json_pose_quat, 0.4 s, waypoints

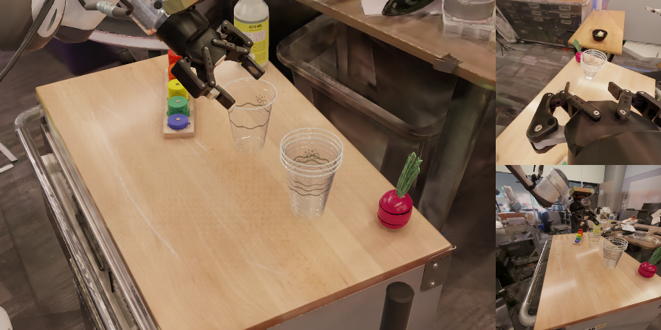R 632 -51 161, -1 -82 -57, -100 4 -4, 87. Camera -230 -506 819, 68 36 -64, 47 -89 0
{"arm": {"position": [0.632, -0.051, 0.161], "rotation": [0.324, 0.607, -0.644, 0.334], "gripper": 0.087}}

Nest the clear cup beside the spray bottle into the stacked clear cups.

{"arm": {"position": [0.673, 0.016, 0.156], "rotation": [0.330, 0.622, -0.634, 0.321]}}
